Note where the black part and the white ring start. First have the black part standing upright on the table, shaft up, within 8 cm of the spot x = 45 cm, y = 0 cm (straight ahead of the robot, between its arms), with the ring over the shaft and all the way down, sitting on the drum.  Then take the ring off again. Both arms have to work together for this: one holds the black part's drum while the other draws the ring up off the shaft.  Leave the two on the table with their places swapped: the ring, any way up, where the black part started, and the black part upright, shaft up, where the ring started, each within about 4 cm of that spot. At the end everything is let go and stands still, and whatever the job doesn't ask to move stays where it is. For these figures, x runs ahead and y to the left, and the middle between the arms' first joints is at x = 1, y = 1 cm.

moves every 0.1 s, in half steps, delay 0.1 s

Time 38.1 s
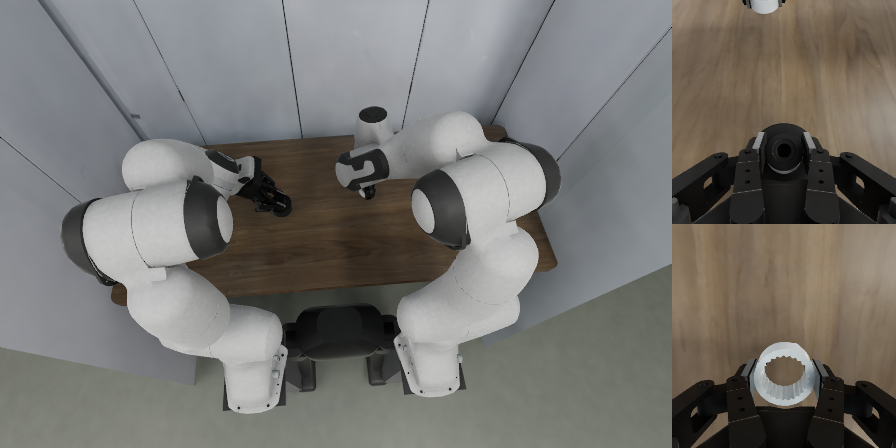C562 R515746411502600500511500401047e547613323 L449738397564576507508503400031e428611307

R480480473498506502490 L576502506496498502490
R480482473498506502490 L578506510
R481482473498506502490 L579506514
R482482471496506502490 L589506517496496502490
R483484473496506500490 L573508516496496502490
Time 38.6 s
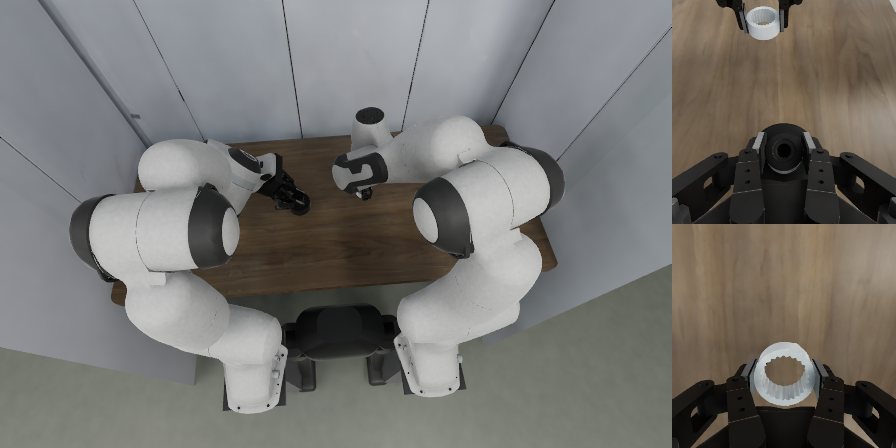C562 R512743408501600501511501401047e547612319 L464737398565576506507502400031e430611306

R483484475496506500490 L579512518496498502490
R485484475496506500490 L581516523
R485486475496506502490 L585520527
R489488477496506502490 L573520528496496502490
R489490479496506502490 L561534527496496504490
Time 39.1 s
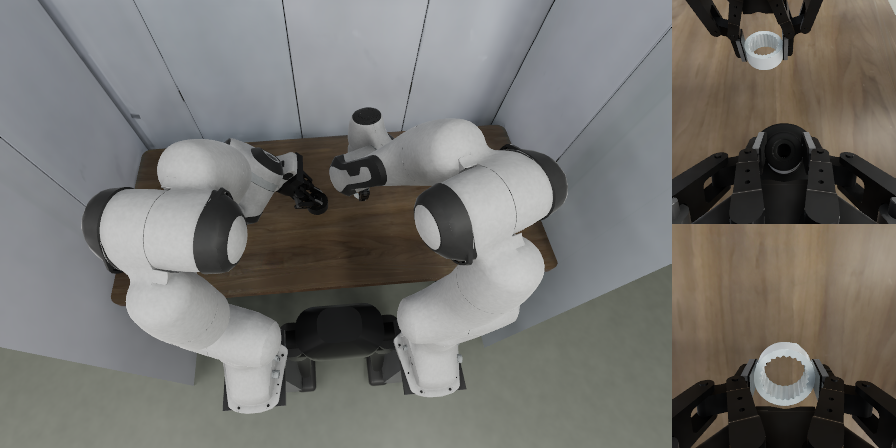C562 R509741406501600502511502401047e547611317 L479737399565576506507502400031e434611307

R491490479496506500490 L545542527496496502490
R491490481496506500490 L535546524
R491492481496506500490 L531546524
R491492481496506500490 L527542524
R493494482494506500490 L523534523
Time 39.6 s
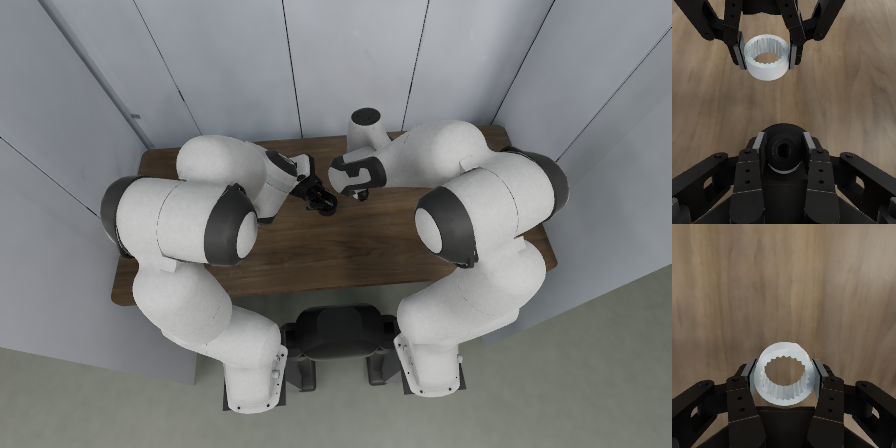C562 R509740406500600502511502401047e547611316 L484741400564576506509500400031e437612312

R495494484494506500490 L519532521
R495494484496506500490 L515530519
R495494486496506500490 L513532519
R495494486496506500490 L513534517
R495494488 L513530517
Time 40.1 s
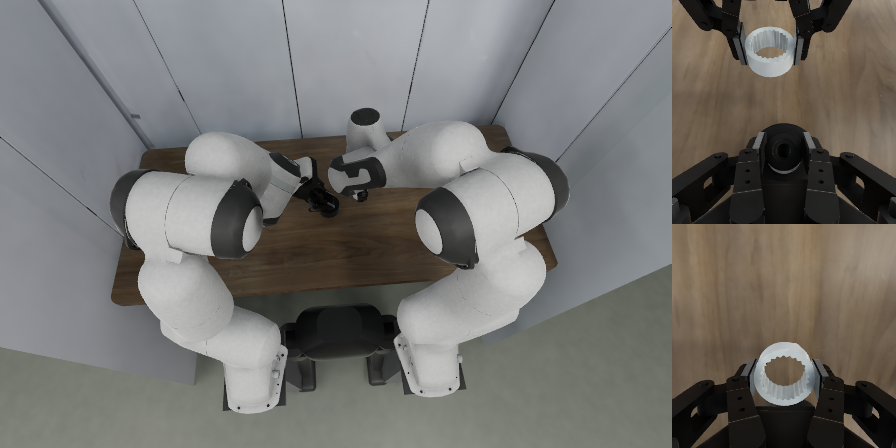C562 R508740405501600501510501400047e547611315 L485745400564576506510500400031e438613315

R496496492 L513526517
R498498496 L513520519
L513516519
L513514519
L511514517
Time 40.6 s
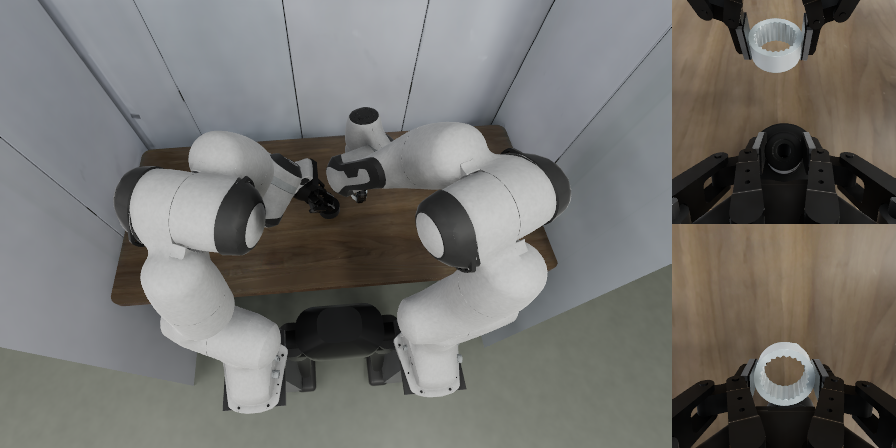C562 R508739404501600500508500400047e547611314 L486746400564576506510500400031e439614317

L511514515
L507512510
L504508506
hold
hold
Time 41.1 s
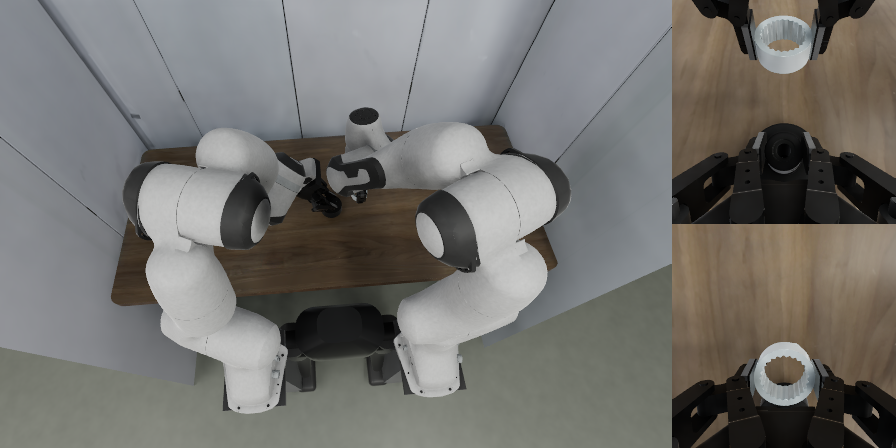C562 R508739403501600500508500400047e547611314 L488749403564577506509500400031e440616319

L496496498
L496496496
L496496496
L496496496
L496496496
L496496496
L498496496
L498496496
L498496496500500500540
L498496496500500500540
L498496496500500500540
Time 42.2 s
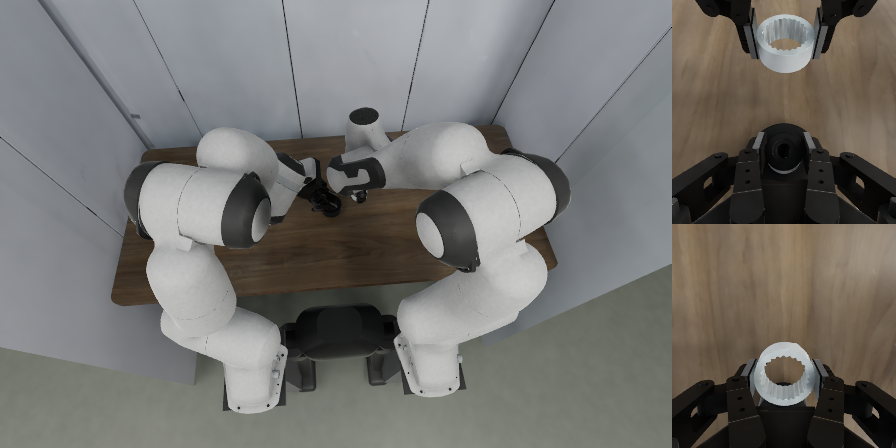C562 R508739403501600500508500400047e547611314 L487749403564577506509501400035e440616320

L498496496500500500532
L498498496498500500524
L500500498498502500516
L500502498498502500508
hold
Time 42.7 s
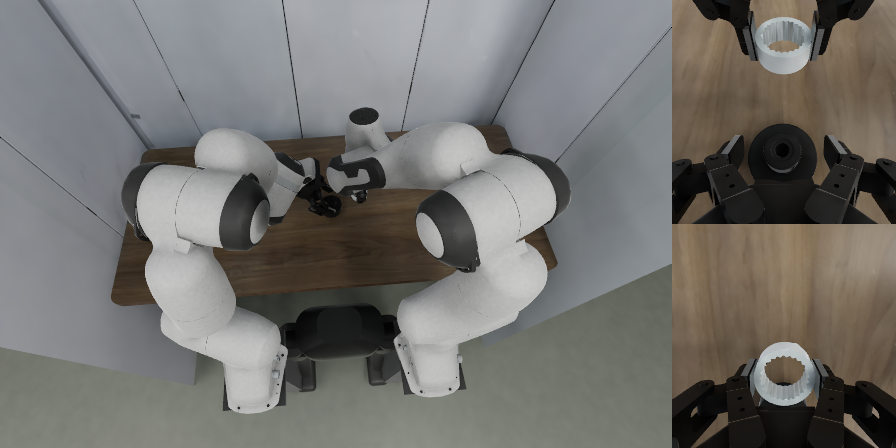C562 R508739403501600500508500400047e547611314 L487748402564577506509501400072e440615319

hold
hold
hold
hold
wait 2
L488486501
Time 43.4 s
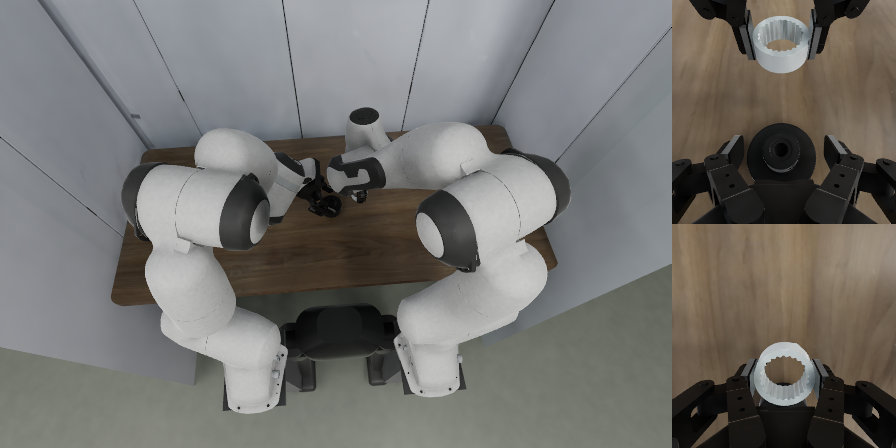C562 R508739404501600500508500400047e547611314 L487748402564577506508501400072e439615319

L474472503
R484500501 L450456501
R468498500 L432440500
R464498500 L438442497
R438496499 L436446490
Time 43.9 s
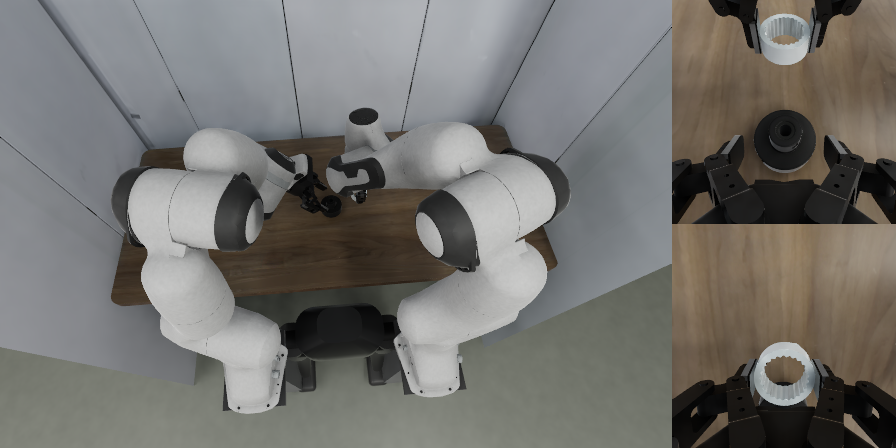C562 R507740403501600500508500400047e547611315 L480744403563577504507500400072e437614317

R422496498 L441454485
R420496497 L449464485
R424500498 L459472488
R434502500 L470478490
R446504503 L480482491
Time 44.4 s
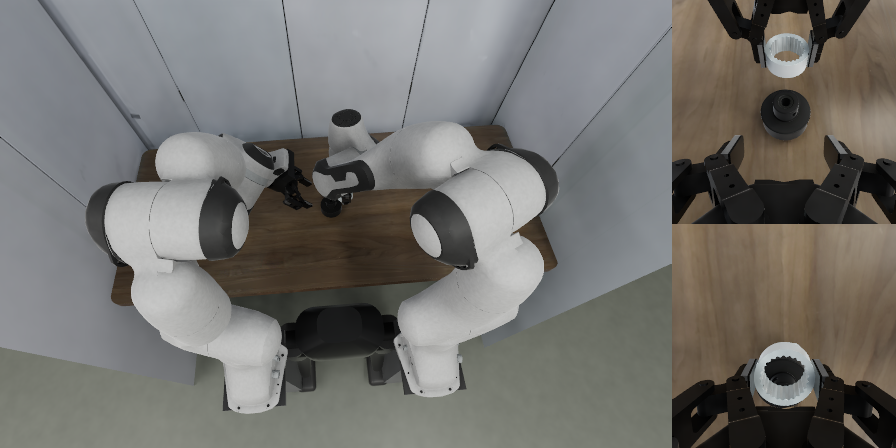C562 R494739402499600501509501400047e545612317 L468738402564577505507500400072e432612310

R456502504 L486484493
R464502504 L490486493
R474500503 L494486496
R480504503 L496488496
R486508503 L498490496
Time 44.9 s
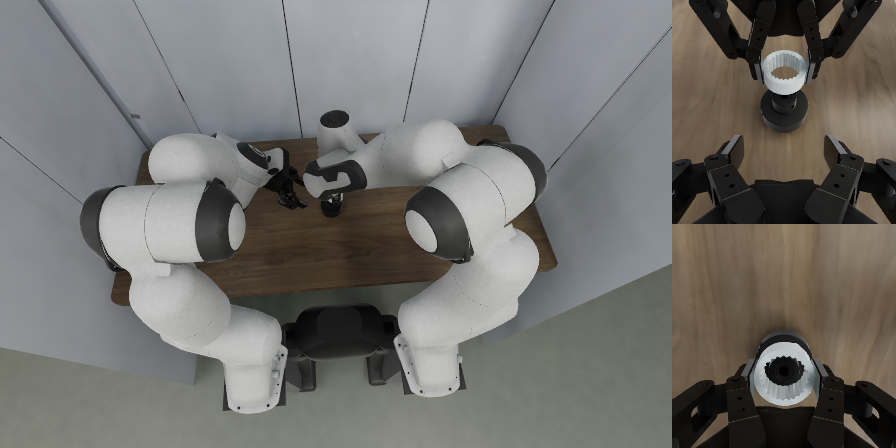C562 R488740402498600500508500400047e543613320 L466737402564577505507500400072e432611309

R486512503 L500490496
R486514503 L500490496
R486512503 L500490496
R488508505 L500490496
R490502505 L500492496
